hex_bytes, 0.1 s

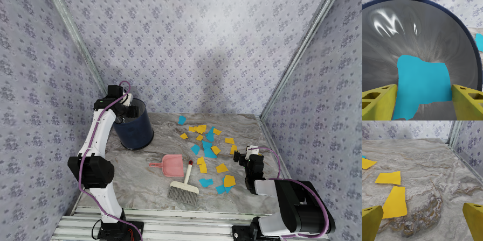R 370 755 427, 25 39 89, 97 -7 -24, 93. L -296 559 579, 2 78 63, 100 -1 -2, 61. Camera 831, -2 73 68, 100 2 0

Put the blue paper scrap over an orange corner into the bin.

8008008008008008000007FC7E681C80F8007EE626
